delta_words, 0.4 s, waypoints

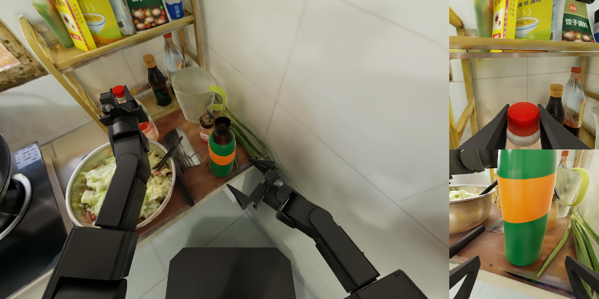R 46 527 227, -77 9 63, 64 -1 77, 99. L -282 382 403, -32 -21 92, 94 0 33, 32. Base. Camera 614, 0 86 50, 100 0 0

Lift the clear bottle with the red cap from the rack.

R right 0 tipaway 0 open 1 L left 1 down 5 tipnear 1 tipright 1 close 32 B500500500
